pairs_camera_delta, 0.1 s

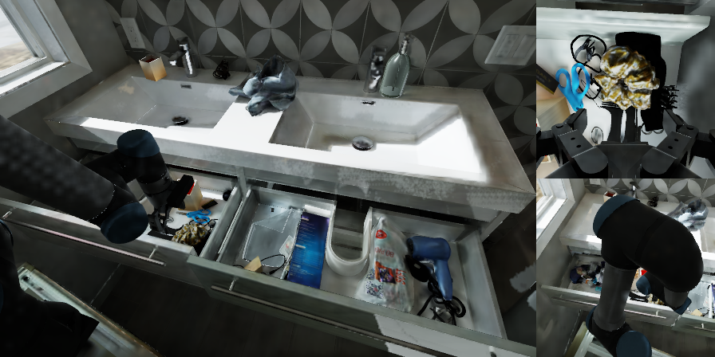R -280 120 782, 3 70 72, -26 70 -67, 85. Camera 480, -6 -70 -71

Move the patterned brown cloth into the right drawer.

position x=+3 y=+26 z=+25 rotation rx=-3.4 ry=+0.8 rz=+0.7
